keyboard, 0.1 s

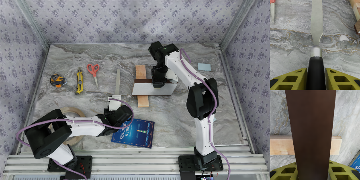R 106 844 517, -13 99 -1, 7 0 -100, 22. L -97 909 416, -1 61 79, 100 1 0, 20. Camera 971, 0 87 49, 100 0 0

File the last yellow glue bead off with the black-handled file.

R> x22 L> a1 r1 w2 x20
